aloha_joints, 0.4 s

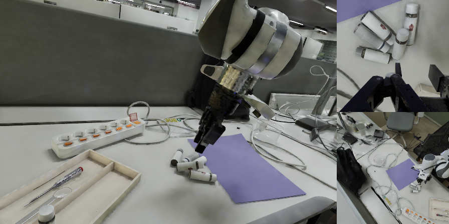R joints -34 9 32 -153 35 164 -96, 429 -4 111, 10 21 -97, -87 50 1, 47. Camera 75 327 366, 80 -49 -36, -45 -87 18
[-0.591, 0.152, 0.562, -2.670, 0.606, 2.868, -1.675, 0.53]

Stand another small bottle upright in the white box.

[-0.562, 0.225, 0.504, -2.669, 0.530, 2.971, -1.557, 0.52]
